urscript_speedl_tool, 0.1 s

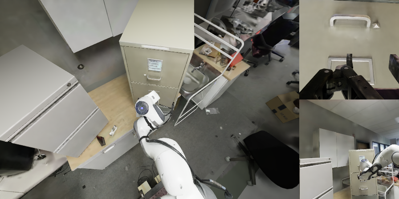R -3 818 483, 10 78 61, -99 2 14, 53. Camera 1178, 0 86 51, 100 0 0

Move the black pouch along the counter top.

speedl(in_tool([0.080, 0.090, -0.008, -0.09, 0.18, -0.14]), a=5)
rq_move(102)
